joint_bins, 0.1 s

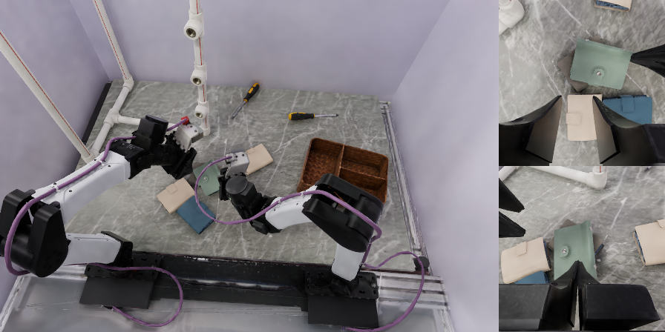R joints 62 102 39 43 28 21, 267 59 94, 80 52 -30, 48 -85 -20, 0. L joints -20 72 46 -24 15 19, 286 164 126, 50 -46 -73, -69 -72 -2, 43. Camera -180 -46 910, 52 2 -85, 7 -100 2

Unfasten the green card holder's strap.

128 128 128 128 128 128 0 126 130 129 128 128 130 103
